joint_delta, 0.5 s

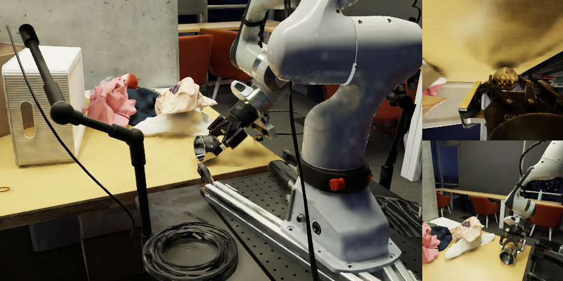R joints -18 36 7 -125 57 123 -156, 467 74 39, -8 78 -62, -100 -10 0, 70. Camera -582 444 515, 87 -31 -38, -34 -94 0

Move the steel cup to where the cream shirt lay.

R500500500500500500502518
